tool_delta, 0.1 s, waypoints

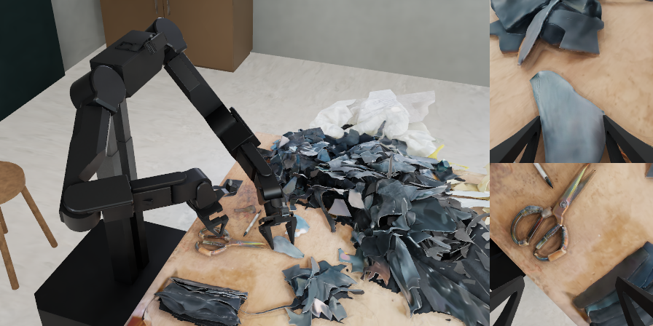R -98 1113 1312, 18 98 12, 51 1 -86, 99. L 117 1242 1368, 23 67 -71, -95 -2 -32, 64. Camera 1257, 0 56 83, 100 0 0

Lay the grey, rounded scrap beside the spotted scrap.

R497501497499499498500 L515501506500501503494
